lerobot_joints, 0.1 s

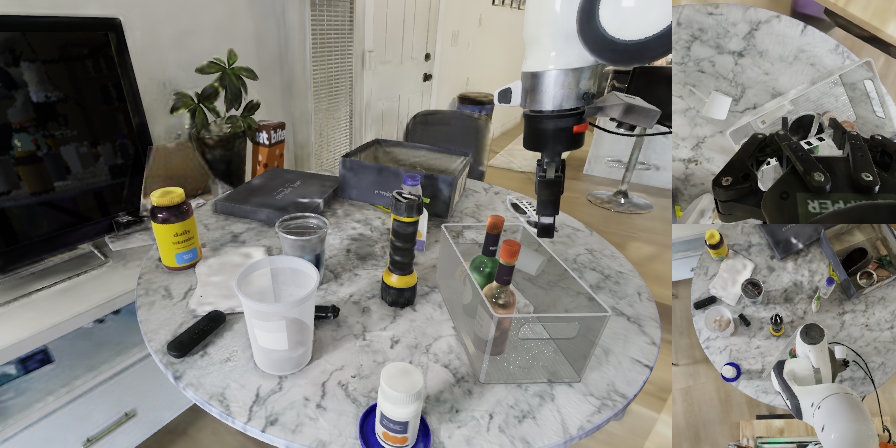R joints 21 -6 -16 -158 -4 146 -15, 345 33 184, -15 -4 -99, -40 92 2, 53. Camera 148 597 444, 69 -57 -45, -63 -77 0
{"j1.pos": 20.9, "j2.pos": -6.4, "j3.pos": -15.6, "j4.pos": -158.4, "j5.pos": -4.4, "j6.pos": 145.8, "j7.pos": -14.8, "grip.pos": 60}

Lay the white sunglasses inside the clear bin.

{"j1.pos": 21.6, "j2.pos": -4.3, "j3.pos": -15.7, "j4.pos": -159.5, "j5.pos": -3.4, "j6.pos": 150.5, "j7.pos": -18.6, "grip.pos": 14}
